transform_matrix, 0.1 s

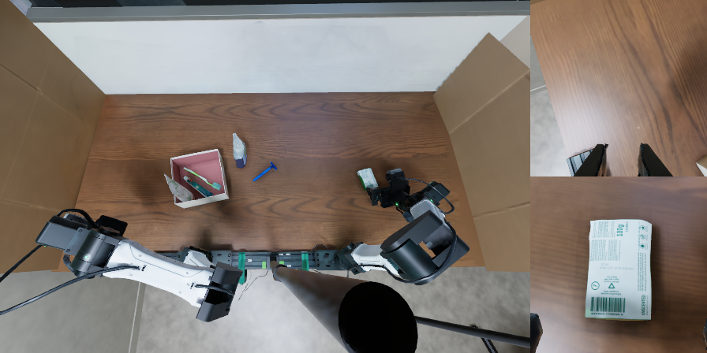R 266 -418 70, 63 18 -75, 25 -97 -2, 88. L 79 470 267, 19 53 -83, 94 -33 0, 19. Camera 28 31 907, 32 0 -95, -1 -100 0
right matrix: 0.733 0.252 0.632 0.266 0.176 -0.968 0.181 -0.418 0.658 -0.022 -0.753 0.070; gripper: 0.088
left matrix: 0.271 0.944 0.189 0.079 0.780 -0.330 0.531 0.470 0.564 0.004 -0.826 0.267; gripper: 0.019

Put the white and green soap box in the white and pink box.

right matrix: 0.730 0.251 0.635 0.267 0.181 -0.968 0.175 -0.419 0.659 -0.013 -0.752 0.072; gripper: 0.090
left matrix: 0.272 0.944 0.189 0.079 0.780 -0.331 0.531 0.470 0.563 0.003 -0.826 0.267
